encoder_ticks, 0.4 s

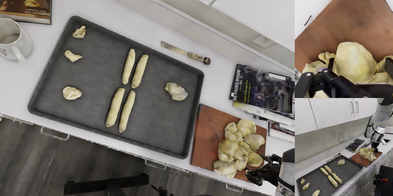R joints -47 26 -8 -131 52 167 -135, 303 -479 59, 26 -14 -96, -46 85 -25, 86. Camera 449 200 724, 19 -32 -93, -7 -95 32
1514,2340,1959,558,2643,3946,515,86

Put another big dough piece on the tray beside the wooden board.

1509,2372,1968,583,2657,3964,499,45
